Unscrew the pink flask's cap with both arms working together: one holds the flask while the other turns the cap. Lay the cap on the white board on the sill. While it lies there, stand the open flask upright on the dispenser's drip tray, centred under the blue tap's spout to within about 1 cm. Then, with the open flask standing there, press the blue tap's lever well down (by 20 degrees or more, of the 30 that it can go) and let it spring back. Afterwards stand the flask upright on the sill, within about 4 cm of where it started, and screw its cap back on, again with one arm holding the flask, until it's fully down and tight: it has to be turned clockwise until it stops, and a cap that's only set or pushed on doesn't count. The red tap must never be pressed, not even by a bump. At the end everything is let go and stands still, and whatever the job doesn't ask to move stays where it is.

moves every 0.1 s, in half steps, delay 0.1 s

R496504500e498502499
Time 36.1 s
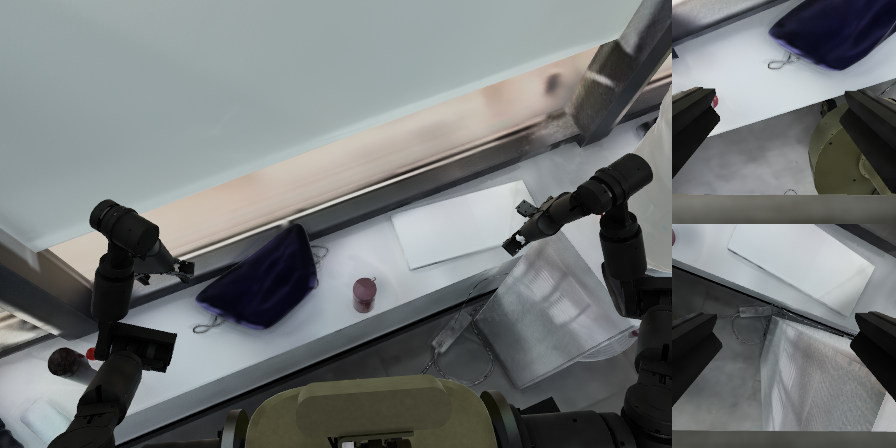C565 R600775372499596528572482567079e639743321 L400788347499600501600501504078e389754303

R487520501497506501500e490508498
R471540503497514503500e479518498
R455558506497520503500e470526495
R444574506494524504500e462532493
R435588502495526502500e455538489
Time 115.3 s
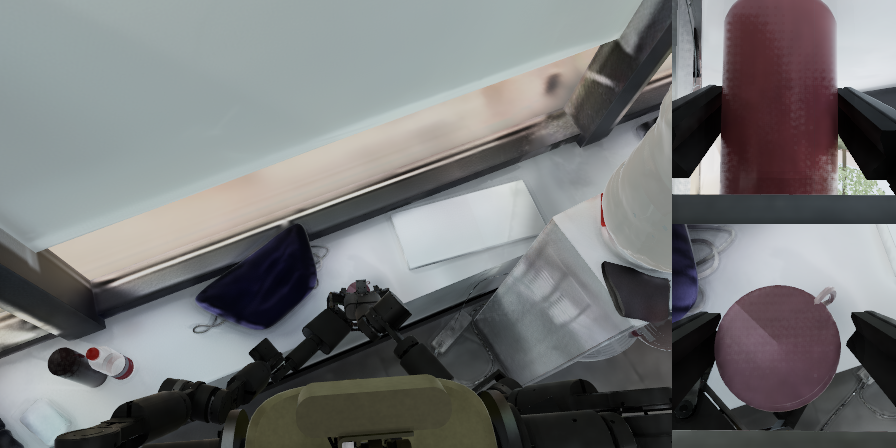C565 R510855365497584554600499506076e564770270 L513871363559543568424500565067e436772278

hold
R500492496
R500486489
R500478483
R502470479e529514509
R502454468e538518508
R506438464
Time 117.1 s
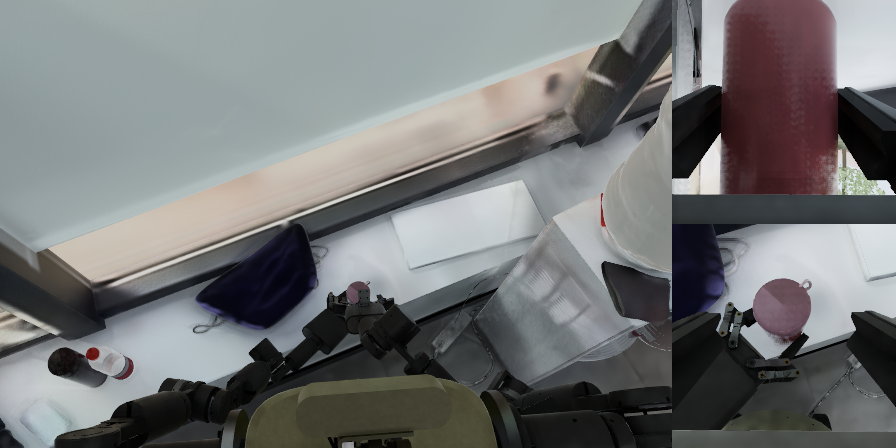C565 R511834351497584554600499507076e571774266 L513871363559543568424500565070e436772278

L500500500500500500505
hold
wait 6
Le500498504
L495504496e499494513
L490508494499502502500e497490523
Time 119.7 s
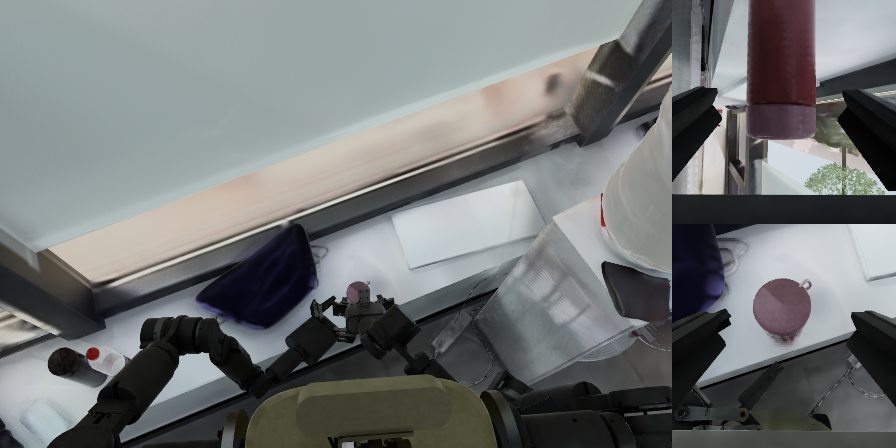C565 R511834351497584554600499507076e571774266 L504855353559544568424500565076e432750307

hold
hold
hold
hold
hold
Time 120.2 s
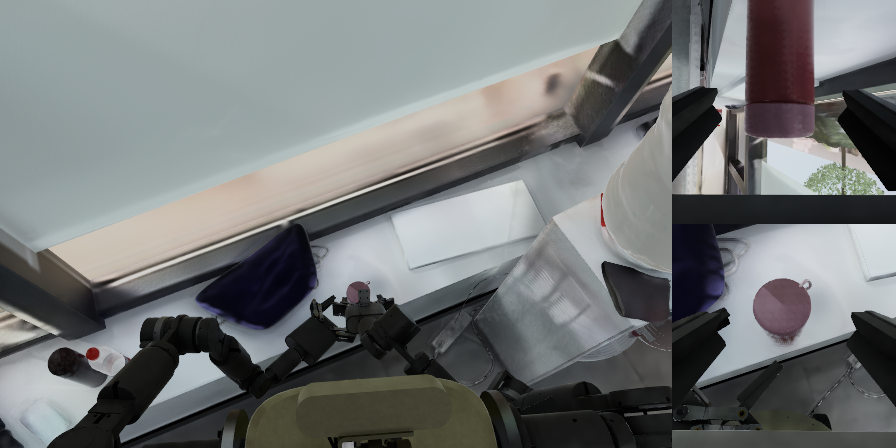C565 R511834351497584554600499507076e571774266 L503855353559544568424500565076e432750307

hold
hold
hold
hold
hold
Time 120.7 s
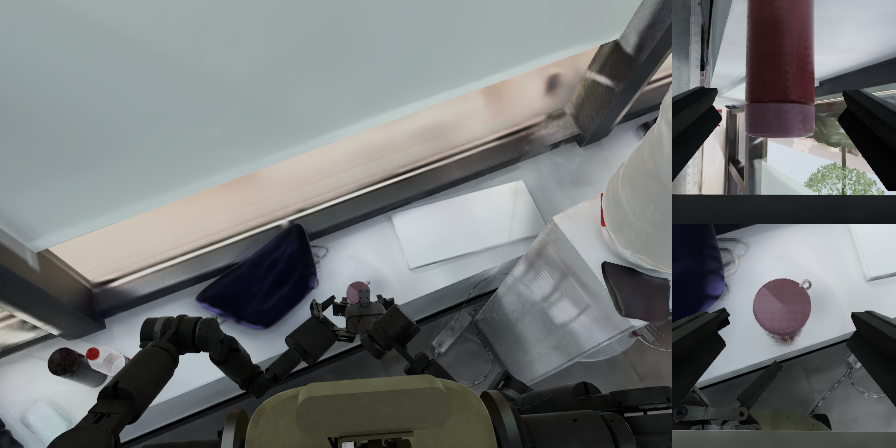C565 R511834351497584554600499507076e571774266 L503855353559544568424500565076e432750307

hold
hold
hold
hold
hold
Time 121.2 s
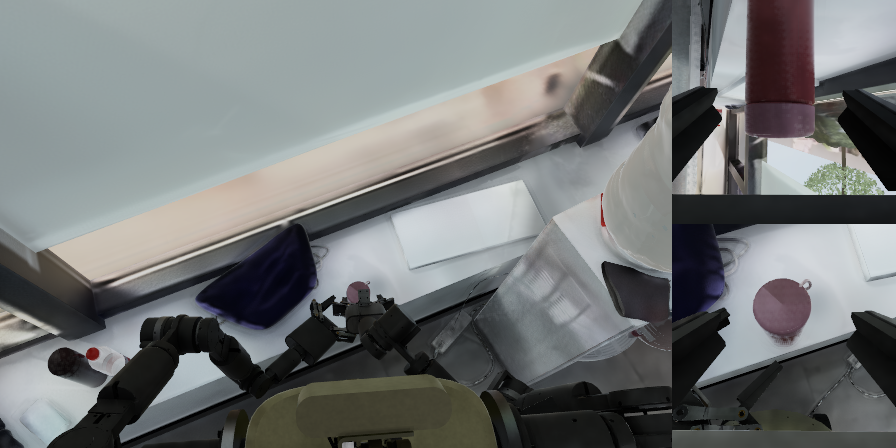C565 R511834351497584554600499507076e571774266 L503855353559544568424500565076e432750307

done
